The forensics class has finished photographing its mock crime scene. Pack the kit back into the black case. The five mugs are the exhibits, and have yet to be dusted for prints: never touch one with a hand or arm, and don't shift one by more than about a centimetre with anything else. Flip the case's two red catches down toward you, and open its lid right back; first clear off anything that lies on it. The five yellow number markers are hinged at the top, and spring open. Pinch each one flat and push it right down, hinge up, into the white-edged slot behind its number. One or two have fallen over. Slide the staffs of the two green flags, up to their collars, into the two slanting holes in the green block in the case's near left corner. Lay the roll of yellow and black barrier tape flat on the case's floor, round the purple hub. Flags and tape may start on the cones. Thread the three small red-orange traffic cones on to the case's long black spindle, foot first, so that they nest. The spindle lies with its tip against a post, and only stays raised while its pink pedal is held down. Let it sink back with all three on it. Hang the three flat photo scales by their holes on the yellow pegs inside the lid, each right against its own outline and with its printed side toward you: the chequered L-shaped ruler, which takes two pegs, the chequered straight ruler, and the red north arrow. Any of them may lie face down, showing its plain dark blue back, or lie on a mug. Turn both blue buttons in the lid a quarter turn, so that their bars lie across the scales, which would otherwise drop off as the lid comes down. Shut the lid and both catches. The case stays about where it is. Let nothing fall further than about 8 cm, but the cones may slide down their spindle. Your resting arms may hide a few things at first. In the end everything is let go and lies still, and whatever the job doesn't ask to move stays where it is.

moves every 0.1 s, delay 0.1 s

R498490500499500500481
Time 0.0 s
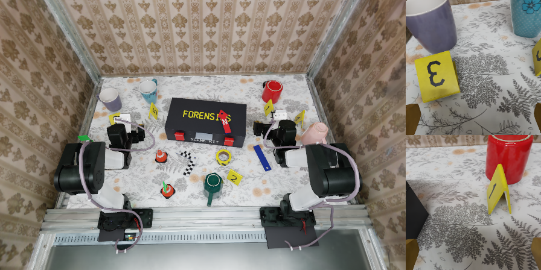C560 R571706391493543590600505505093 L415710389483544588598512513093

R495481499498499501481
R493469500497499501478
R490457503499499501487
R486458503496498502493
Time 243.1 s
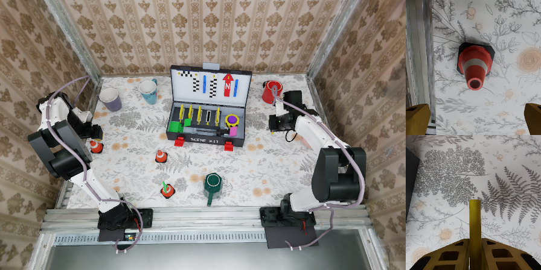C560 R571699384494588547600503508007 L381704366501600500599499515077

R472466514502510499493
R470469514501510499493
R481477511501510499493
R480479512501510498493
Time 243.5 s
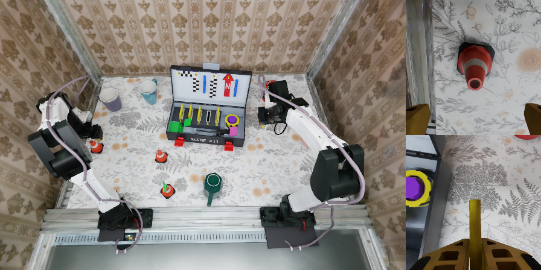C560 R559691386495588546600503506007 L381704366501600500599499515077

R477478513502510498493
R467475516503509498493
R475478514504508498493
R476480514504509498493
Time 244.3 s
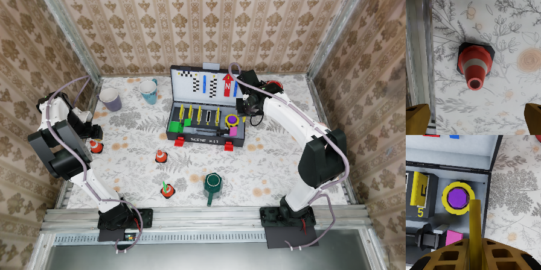C560 R538685390498590545600502501007 L381704366501600500599499515077

R473489515506510498493
R465490517506510498493
R471491515506508499493
R473493515507508499493
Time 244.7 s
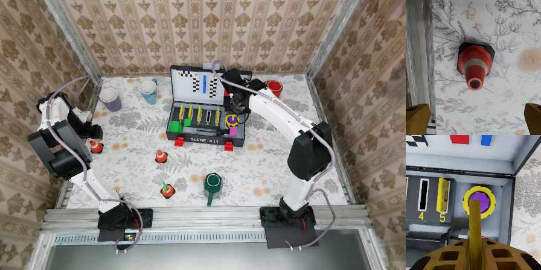C560 R527685392500589545600501497007 L381704366501600500599499515077

R473495515507509498493
R465495519508509498493
R458498518508508499493
R459499517508508499493
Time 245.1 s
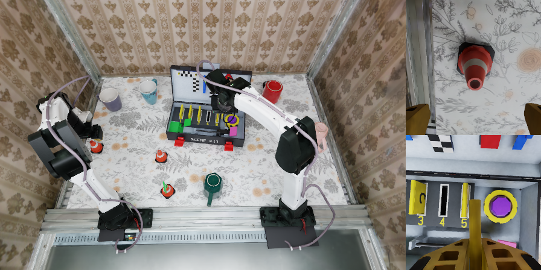C560 R515686394502588547600500494007 L381704366501600500599499515077

R476497514508508499493
R483500515508508499493
R488504516508507499493
R490512521508506499493
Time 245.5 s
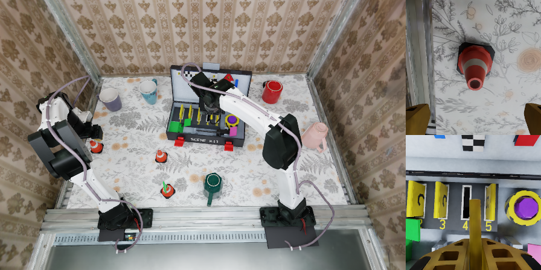C560 R508689396504588548600500491007 L381704366501600500599499515077

R491517522507505500493
R492515524508505501493
R494513524509505501493
R496513522509504501493
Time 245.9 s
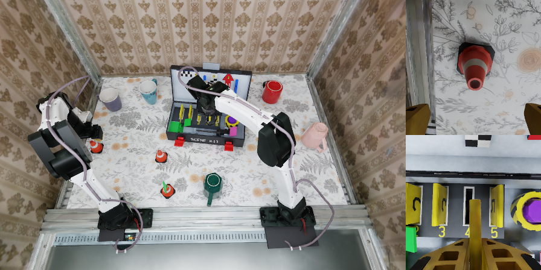C560 R506695398505588547600499491007 L381704366501600500599499515077

R498513521508504501493
R499512519507504500493
R498510519507504500493
R499508518507504500493
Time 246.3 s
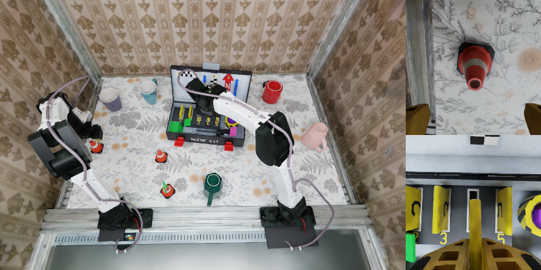C560 R505699399505588548600500491007 L381704366501600500599499515077

R501509518507504500493
R501509518507504500493
R502509518507504500493
R502506518507504500493
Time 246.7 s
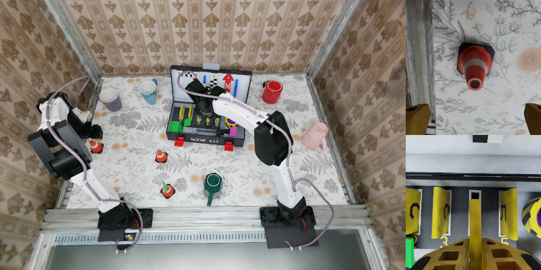C560 R505701400504587548600500491007 L381704366501600500599499515077

R502504516506504500493
R501502516506504499493
R501502515506503499493
R501502515506503499493
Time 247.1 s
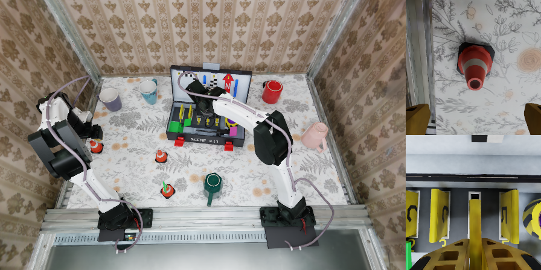C560 R505702400505587548600500490007 L381704366501600500599499515077

R501499515507503500493
R501498513506503500493
R501498510505503500493
R501499506503502500493
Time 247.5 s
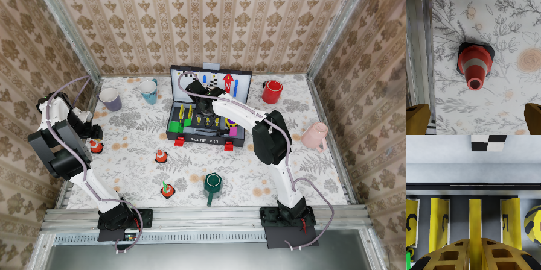C560 R505702403506585552599500488007 L381704366501600500599499515077

R500500503
hold
hold
hold
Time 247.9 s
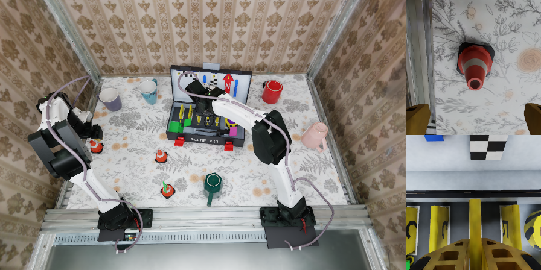C560 R505702404506584554599500488007 L381704366501600500599499515077

hold
R500502499
R500505499
R500506499
R500508498
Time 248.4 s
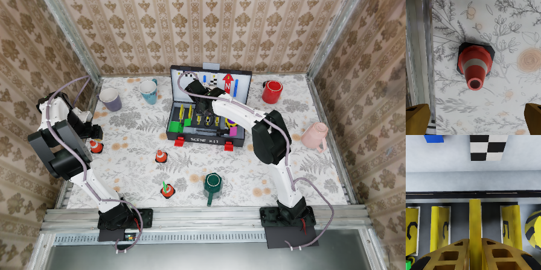C560 R505702404506584554599501487007 L381704366501600500599499515077

R501508498
R501507498
R501505498
R501505498
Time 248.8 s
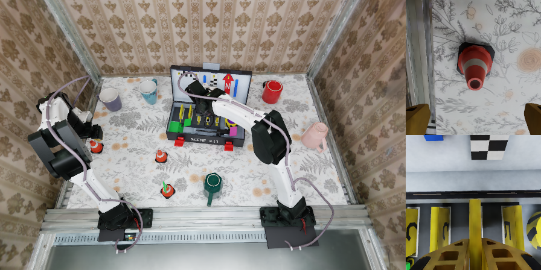C560 R505703405506584554599501487007 L381704366501600500599499515077

R501505497
R501504498
R500503498
R500502499
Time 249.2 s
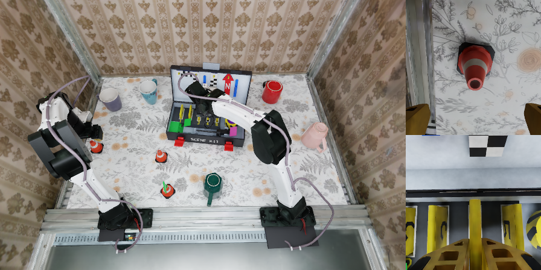C560 R505704404506584554599501487007 L381704366501600500599499515077

hold
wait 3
R499502500
R499504500499499500493
R499503500
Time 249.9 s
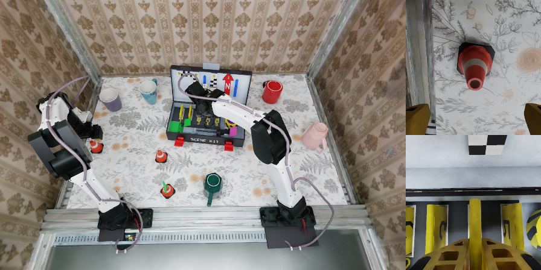C560 R505704404507584553599500487007 L381704366501600500599499515077

R499502499
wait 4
R499501500
R499503500
R500503500
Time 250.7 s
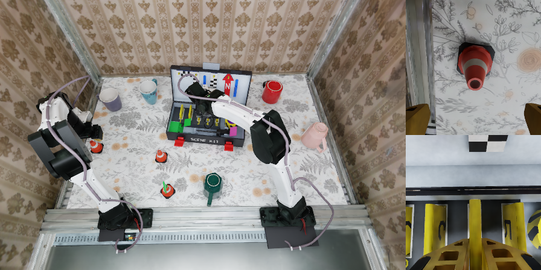C560 R505705404507585553599500487007 L381704366501600500599499515077

R500502500
hold
hold
R499502500
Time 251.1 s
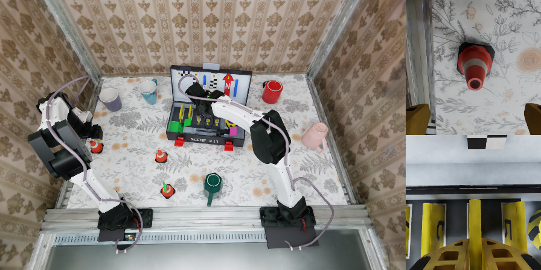C560 R506706404507585553599500487007 L381704366501600500599499515077

R499504500
R499508500
R499510500
R499513501
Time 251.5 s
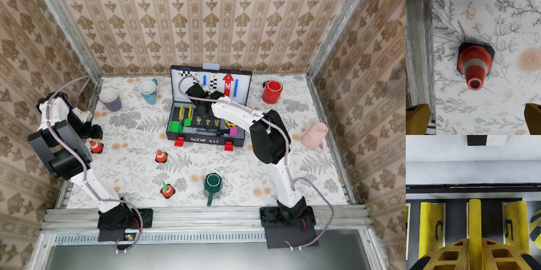C560 R506708404507585553599500487007 L381704366501600500599499515077

R499514501
R498512501
R498510501
R498509501
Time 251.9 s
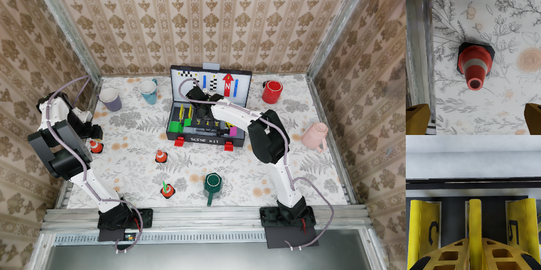C560 R506711404507585553599500487007 L381704366501600500599499515077

R498509500
R499508500
R499508500
R498508500
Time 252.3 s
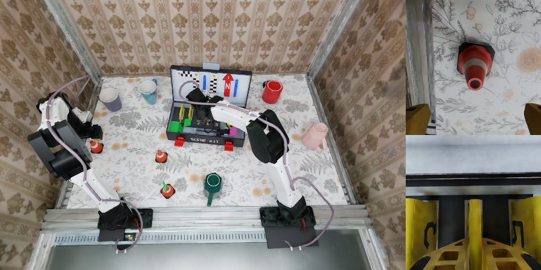C560 R505713404506585553599501487007 L381704366501600500599499515077

R499508500
R499508499
R500508499
R500508499
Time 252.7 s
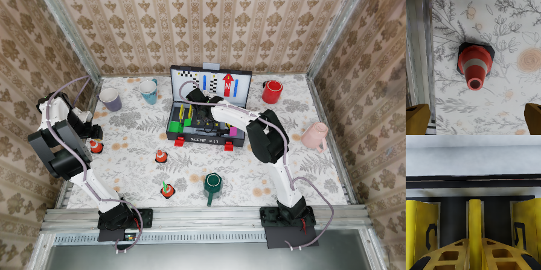C560 R505713404506584553599501487007 L381704366501600500599499515077

R500508499
R500508499
R500508499
R500508499
R500507499
R500508499
R500508499
R500507499
R500508499
R499504499
R499500500
R499500500500500500514
R499500500500500500509
R499500500500500500506
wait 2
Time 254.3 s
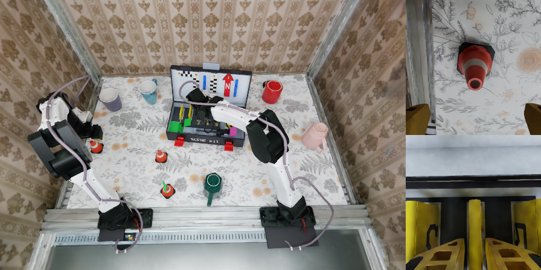C560 R505713404506584554599501487016 L381704366501600500599499515077

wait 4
R500487499
R500476499
R499463498499499499500
R498452497500497499500
R495455490499491496500
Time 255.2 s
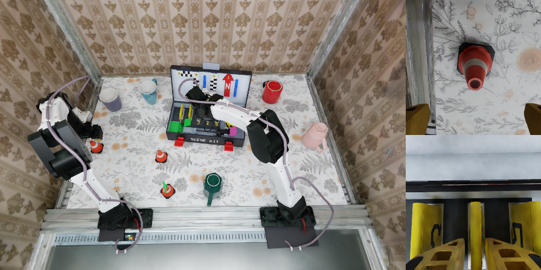C560 R504708405506584554599501487016 L381704366501600500599499515077

R495462481498486492500
R492467475497480489500
R485464472499476488500
R481460471500473489500
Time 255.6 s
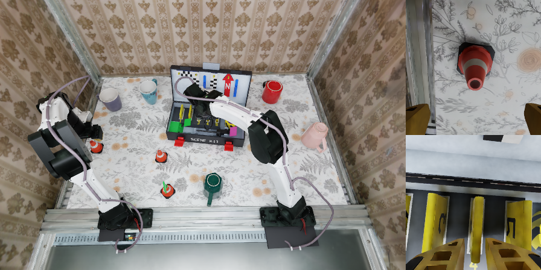C560 R503707401508586550600490501016 L381704366501600500599499515077

R482457473501473489500
R483457473501473489500
R484458474502473489500
R485458474502473489511
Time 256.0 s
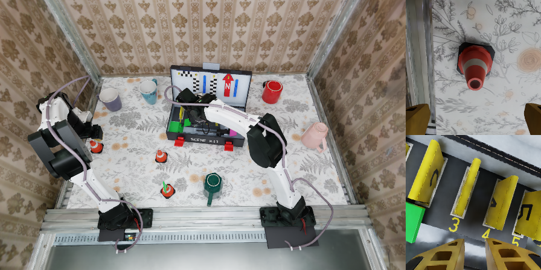C560 R497704393505587549594479527016 L381704366501600500599499515077

R486458475502473489511
R487458475502473489506
R487458475503473489500
R487458474503473489500
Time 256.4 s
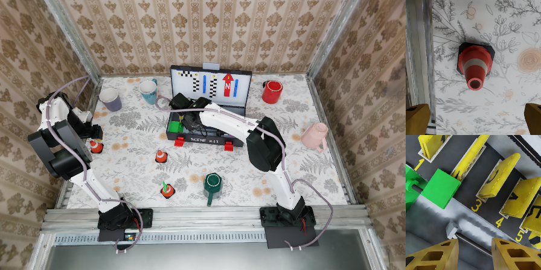C560 R492702386503588548581469551026 L381704366501600500599499515077

R487457474503473489500
R488457474504473489500
R489457475504473489500
R491458474504473489500
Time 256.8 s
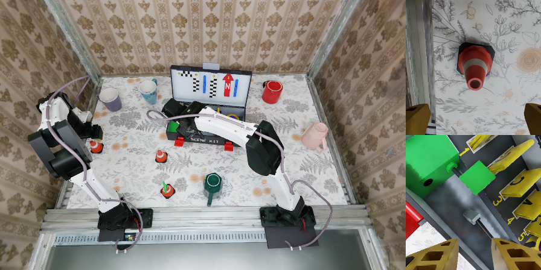C560 R486700378501588548560462570026 L381704366501600500599499515077

R492459475504473489500
R493459474505473489500 L509494502502501502500
R493459474505473489500 L518488503505503503500
R494460476505475490500 L529480505508504504500
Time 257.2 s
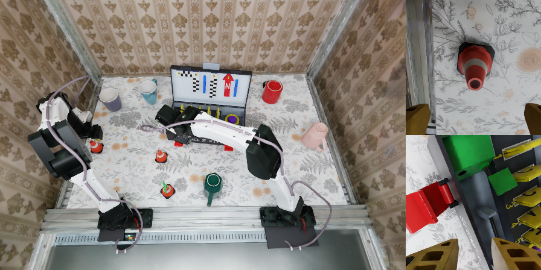C560 R482697371499588547535456583026 L381704366501600499599499514077

R495461478505478491500 L537471506512505505500
R498462481505481492500 L536466508514504506500
R499463482505482493500 L535466508516503505500
R499464482504482493500 L536470508515503504500
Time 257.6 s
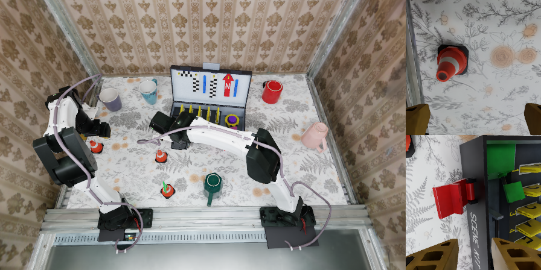C560 R479696365498588547513453587026 L393696367497600508600503507077

R499464481504482494500 L539472508515503503500
R501464486504487496500 L527478507512502503500
R501465485504486496500 L528479508514502502500
R501465484505486496500 L531479508515502501500
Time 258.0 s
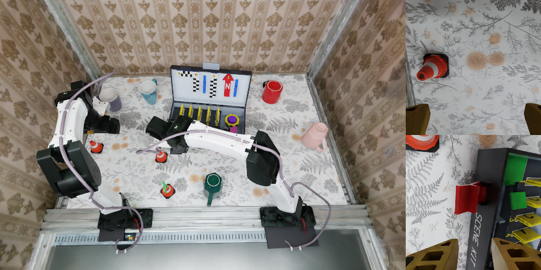C560 R477695361497588547497453588026 L403689369495598517600504501077

R500464481505483495500 L538477509517503501500
R501465484504487497500 L530479509515502501500
R502466484504487496500 L529480510516502500500
R503467484504486496500 L532482511517502498500
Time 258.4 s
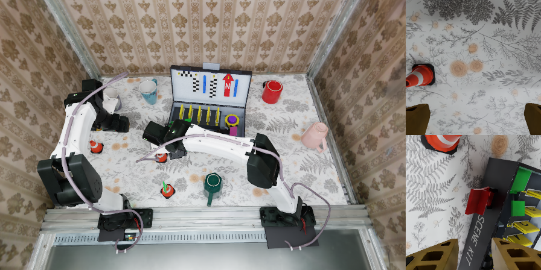C560 R476694356496588547482453587026 L413685370496596527600505496077

R501466482504484495500 L540481512519504498500
R502466485504487497500 L532482511517503498500
R502466483504485496500 L531482513518502497500
R502466481504483495500 L533483514519502496500
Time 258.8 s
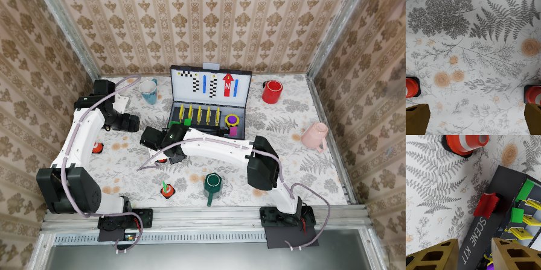C560 R474694352495588547468454583026 L424682371500593536599504490077

R502466481504484495500 L533485513518503496500
R501466476504481494500 L534482513518504495500
R501466474504478492500 L531480515519502494500
R501466471505476491500 L526482513517501494500
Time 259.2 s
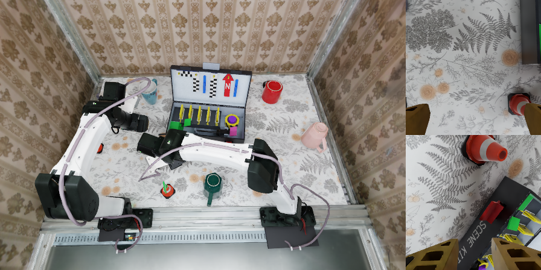C560 R472693346495588546451457576026 L434681373505589545599502485077

R502466470505474491500 L521483512515501495500
R502467469505474490500 L512484510513499496500
R504467470505473490500 L507486509511499497500
R506470470505473489500 L505487507510499497500
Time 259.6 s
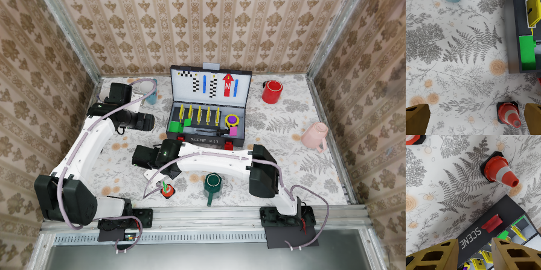C560 R470692336492588546429462560026 L438680374508587549599500483077

R506470471505473489500 L504487506509499498500
R507471470505474489500 L504487506509499498500
R507472470505474488500 L504487506509499498500
R507472470505473488505 L503488506508499498500
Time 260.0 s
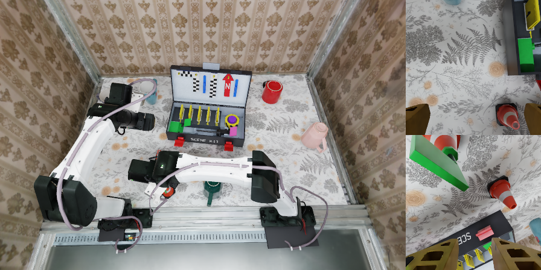C560 R468692327490588546413470538026 L439679374509585551599500483077

R507472471505473489505 L502492505506499499500
R506473472506473489500 L501497504504500499500
R506474472506473489500 L500500502
R506474472506474488500
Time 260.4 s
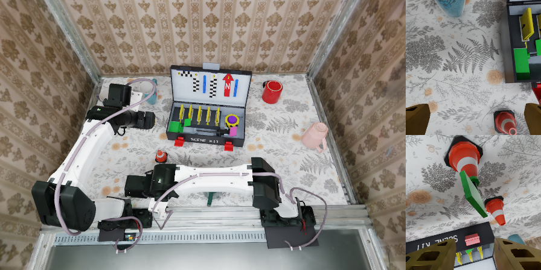C560 R467691318488588546403480513030 L439677376509583556599499484077

R506474474506475489500
R507476481505481491500
R510482485505483491500
R510484488505486491500
